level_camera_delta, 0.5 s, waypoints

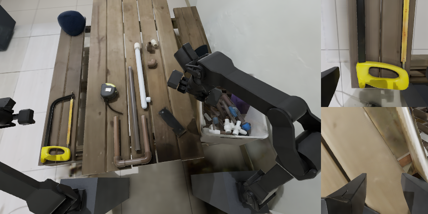R 122 548 307, 2 96 26, 90 9 -42, 32. L -620 682 225, 2 99 10, 99 -3 14, 84. Camera 655, 0 91 41, 100 0 0

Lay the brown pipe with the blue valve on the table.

R636525506482537506525 L500500500500500500501
